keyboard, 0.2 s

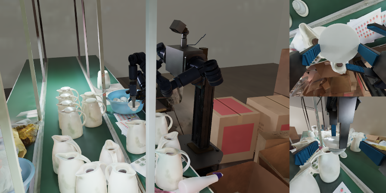R -62 642 1660, -31 0 -95, -95 0 31, 92. L -73 638 1612, 1 100 1, 0 -1 100, 77. Camera 926, 0 34 94, 100 0 0

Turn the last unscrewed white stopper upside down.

R> a2 s7 L> x41
